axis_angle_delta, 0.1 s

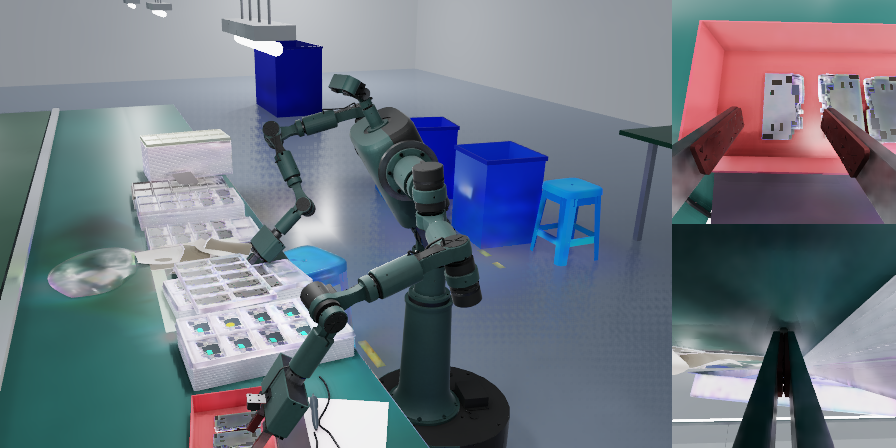R 641 -113 16, 71 16 -68, -21 98 1, 0. L 640 820 77, 54 1 -84, 3 -100 0, 60. Base. Head 11 62. Camera 640 1836 871, -14 -93 -34, -99 15 0

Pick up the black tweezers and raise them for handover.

right position: -0.3 -0.1 0.0; rotation: -0.23 0.97 0.00 0.7
left position: 0.0 0.0 0.0; rotation: -0.57 0.67 0.48 0.1; gripper: 6.0
base: 0.0 0.0 0.0
